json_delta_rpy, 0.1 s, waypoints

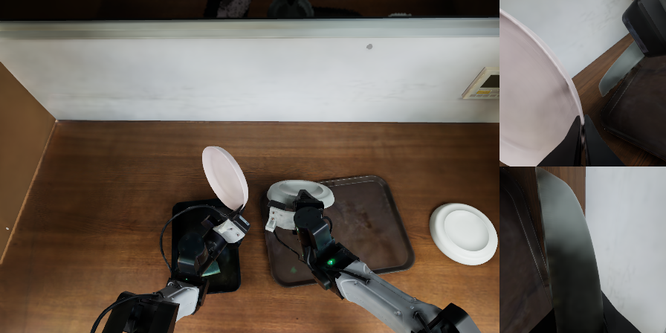R 413 -55 157, 92 4 -40, 40 -1 92, 16. L 376 106 152, 83 -55 -13, -55 -73 -41, 4. Camera 75 59 933, 48 3 -88, 2 -100 -2

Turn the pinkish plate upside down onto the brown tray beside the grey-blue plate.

{"right": {"position": {"x": -13.8, "y": -8.3, "z": -2.0}, "rotation": {"roll": -1.4, "pitch": -1.0, "yaw": -1.2}, "grip": 0.00}, "left": {"position": {"x": 3.1, "y": -6.6, "z": 5.9}, "rotation": {"roll": -2.4, "pitch": -0.4, "yaw": 0.5}, "grip": 0.00}}
